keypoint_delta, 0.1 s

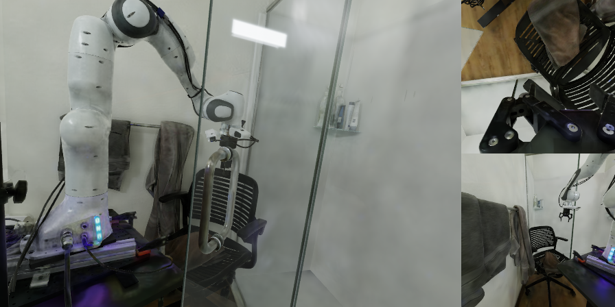R -6 233 991, -5 99 11, -18 -12 98, 83. Camera 545, 2 15 99, 99 -11 0

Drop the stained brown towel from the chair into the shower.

R489577566499497484506505495
